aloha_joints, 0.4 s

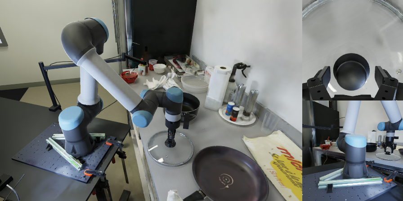R joints -243 -77 121 -135 -90 -4, 339 -365 58, 0 -1 -100, -86 -51 0, 65. Camera -227 -762 746, 61 58 -54, 69 -72 0
[-4.237, -1.337, 2.112, -2.350, -1.572, -0.063, 0.76]

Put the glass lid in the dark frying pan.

[-4.236, -1.334, 2.112, -2.348, -1.569, -0.063, 0.27]
